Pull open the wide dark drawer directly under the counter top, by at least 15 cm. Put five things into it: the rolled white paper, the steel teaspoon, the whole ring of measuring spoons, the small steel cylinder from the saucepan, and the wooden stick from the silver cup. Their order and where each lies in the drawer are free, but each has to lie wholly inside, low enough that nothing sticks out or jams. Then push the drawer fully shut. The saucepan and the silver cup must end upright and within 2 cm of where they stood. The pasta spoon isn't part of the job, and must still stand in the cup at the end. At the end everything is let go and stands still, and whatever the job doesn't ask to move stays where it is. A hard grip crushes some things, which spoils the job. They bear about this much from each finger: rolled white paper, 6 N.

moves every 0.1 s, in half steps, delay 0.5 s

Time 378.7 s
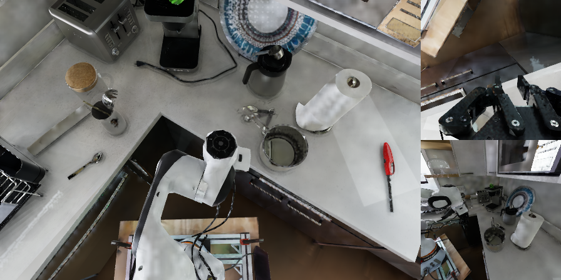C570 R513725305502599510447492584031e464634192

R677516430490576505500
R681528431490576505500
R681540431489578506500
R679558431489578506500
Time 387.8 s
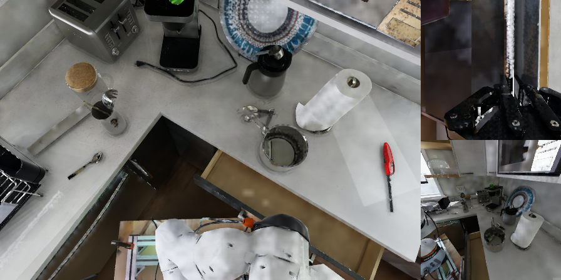C570 R588775233515553584529417547016e535644236

R490496484
R495496493
R495496493
R495496493
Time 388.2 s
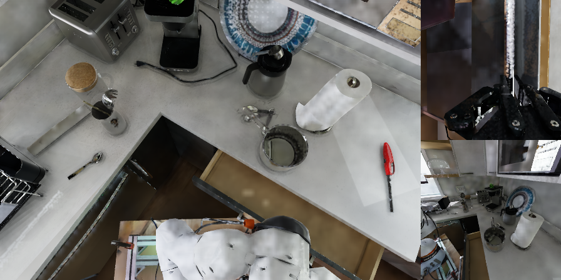C570 R587775231515553583529417548016e535644235

R495496493
R495496493
R495496493
R495496493
R495496493
R495496493
R495496493
R495496493501500501516
R495496493501500501516
R495496493501500501516
R499496501503500500508
R501496517
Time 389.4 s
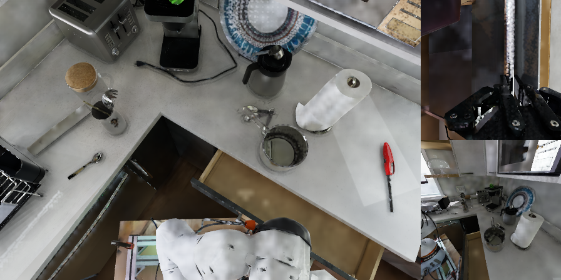C570 R586775230515553583529417548016e535644234

R501498523
R503500521
R504502517
R504502511
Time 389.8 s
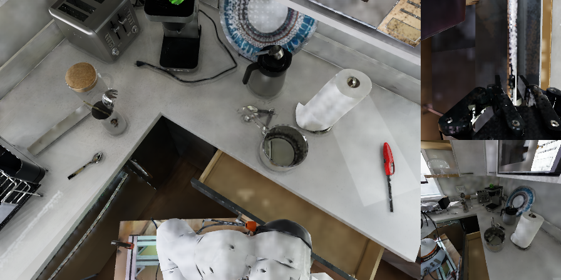C570 R585774226516554583530418548032e535644234

R503502505
hold
R500490479
R498478460
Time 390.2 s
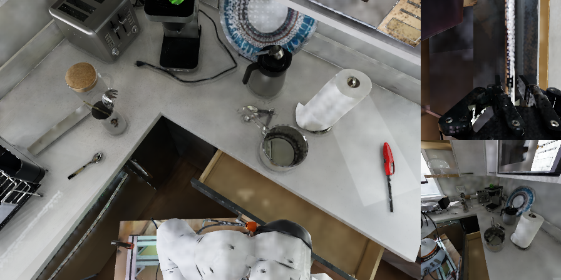C570 R585774229515553584529417547032e535644234

R496464454496502502500
R494452455493502502500
R499440480486506504540
R505430507479508503540
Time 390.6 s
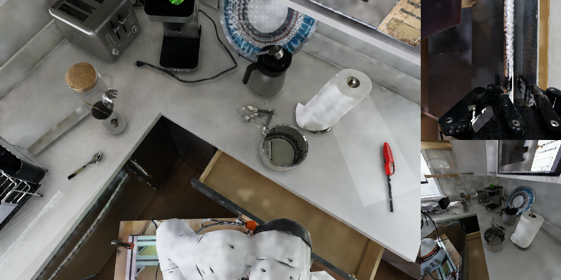C570 R585774229514553584529417547032e535643234

R508424534469510505540
R508418555466512505540
R504416565468514503533
R499416568470514500524
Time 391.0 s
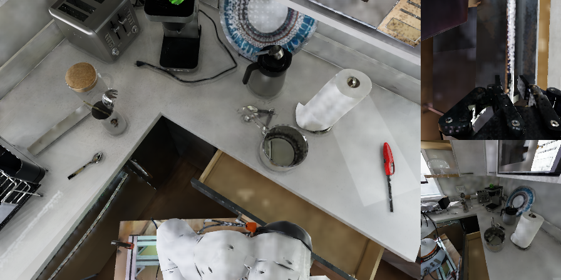C570 R586770222514557581529420552040e529639234

R493414568472516499515
R492414570472516499505
R493406590471510496500
R494400604473504495500
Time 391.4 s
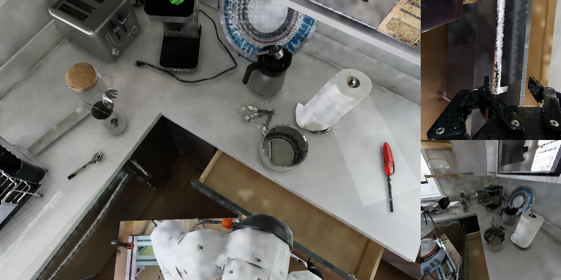C570 R590762227513574566533434567078e512630232

R491396625478492491500
R486398637481484491500
R481406646484478491500
R477414647484474494500
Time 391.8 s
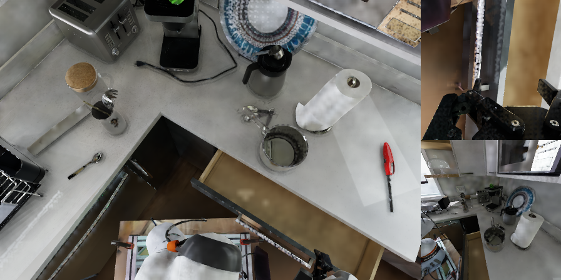C570 R591753235513584552537447577088e493624224

R474424650484472494500
R471430656483468498500
R467442661482468500500
R465452664482466500500
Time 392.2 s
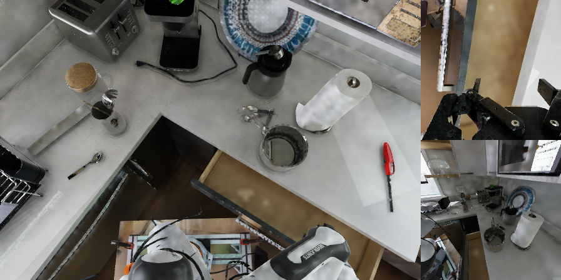C570 R591735259513590542525456586088e479623218

R462468664479468500500
R459482664479468500500
R458496666477468501500
R456506667477468501500
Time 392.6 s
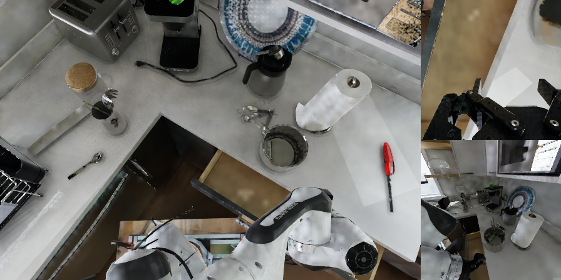C570 R587724285510592537507462592088e477623221

R456512667477468501500
R458514668476468500500
R458514668477468499500
R459514670477468499500
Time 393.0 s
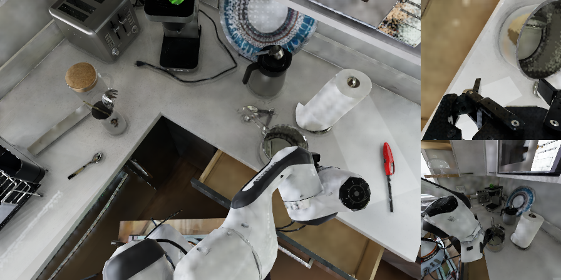C570 R580719308506595531491470595088e480622227

R462514664477470499500
R466516659477472499500
R475528640479474500500
R479540623480476498500
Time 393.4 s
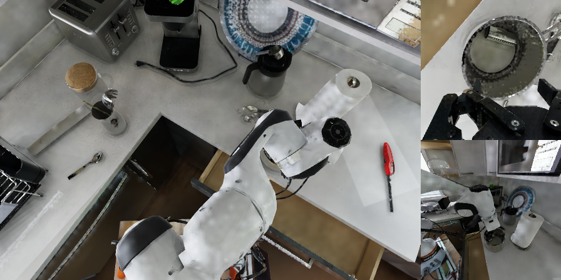C570 R570719337503598522471480593088e487623240

R490558596477482501500
R495572575476486503500
R499568552478490504500
R504562538480492504500
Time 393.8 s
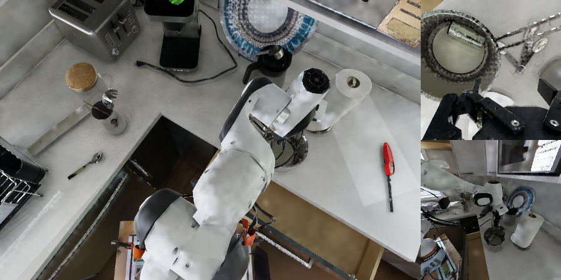C570 R563720358502599515457488589088e494627253

R506540521486496501500
R505520510492498501500
R503506503494500500500
hold
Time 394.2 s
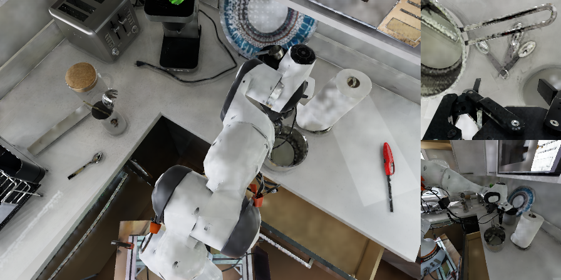C570 R560729370501600506448495585088e499632265

hold
R498502496494500500500
R500504497
R500504500
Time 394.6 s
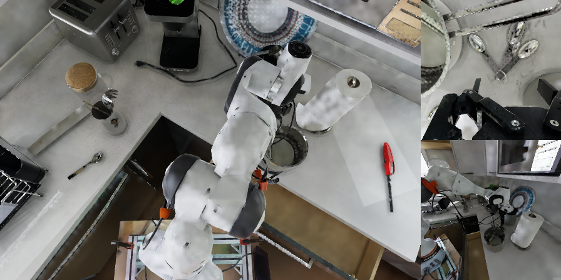C570 R561734373500600502446498584088e502636271

R499504501
hold
hold
hold
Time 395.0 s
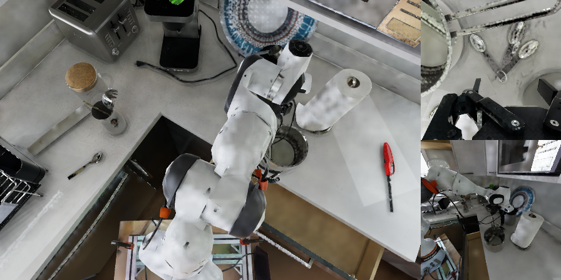C570 R561733373500600501446499584088e502637272

hold
hold
R500522497
R497544495500504500500
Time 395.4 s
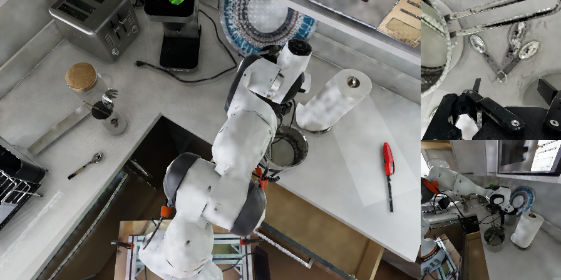C570 R561734373500600500446500584088e503637272

R495576493
R494598492501506499500
R494598495503506497500
R497588495
R498566496
R503548497
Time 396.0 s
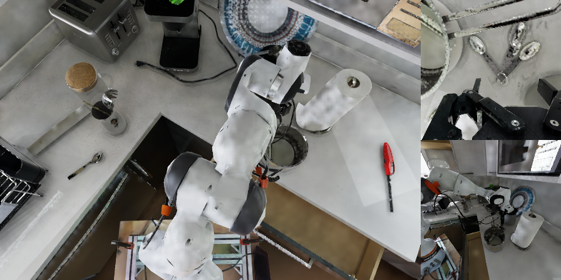C570 R560738372499600499447501585088e503638274

R503536497
R503532497
R503522497
R503514497
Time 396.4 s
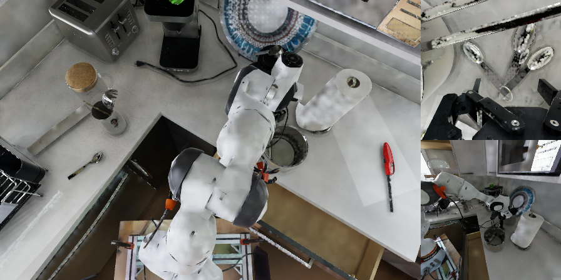C570 R559752372499600498449501586088e505641277

R503508497
R503504497
R503504497
R500502494
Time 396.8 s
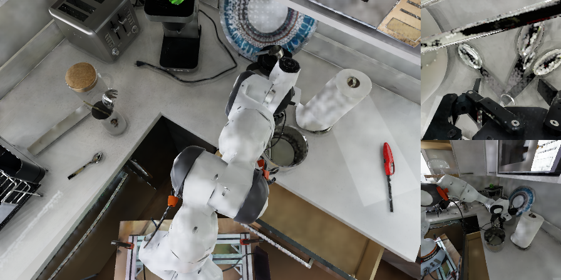C570 R559756372499600498449501586088e505642278

R498500493
R497496495
R497494495
R497492497
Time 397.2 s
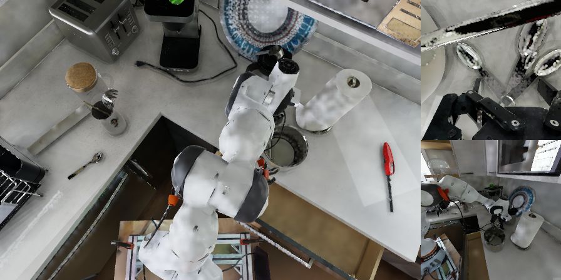C570 R560757372500600499449501586088e505642278

R497494497
hold
hold
hold
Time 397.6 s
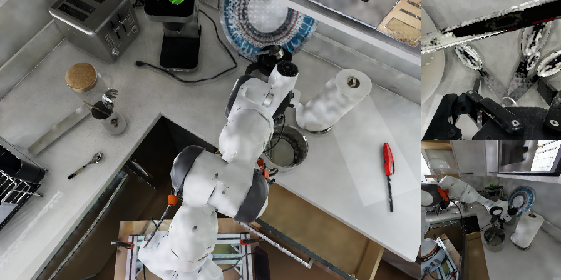C570 R560758372501600500449501586088e505642278

hold
hold
R500498503
R500496503
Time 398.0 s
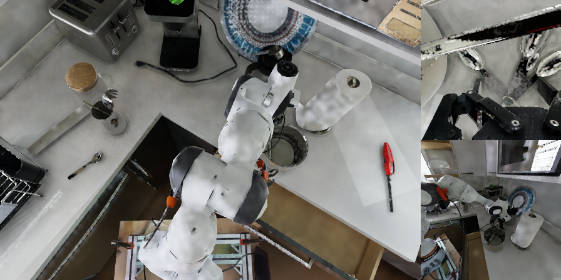C570 R559757371501600500449501586088e505641277

R500494503500500503492
R500490503500500503492
R500488503500500503486
R500486503500500503491
R499486501500500503483
R497490500497500503489
R497494500497500503477
R497498497497500503485
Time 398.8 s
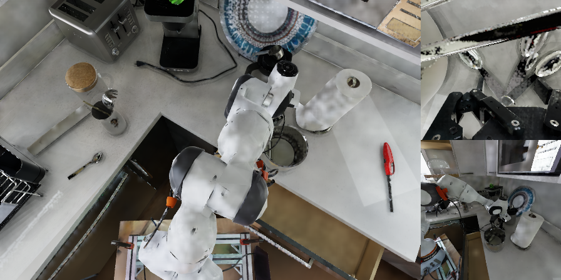C570 R559756371501600500449500586077e504641277

R497500497497500503460
R497502497497500503460
R497504497497500503460
R497504497497500503462
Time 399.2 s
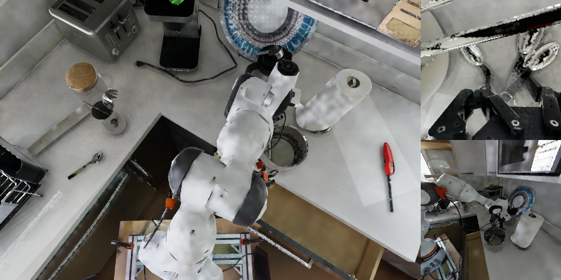C570 R560755372501600501450500586058e504640277

R496506499497500503473
R499506499497500503483
R499508501499500501493
R500508503
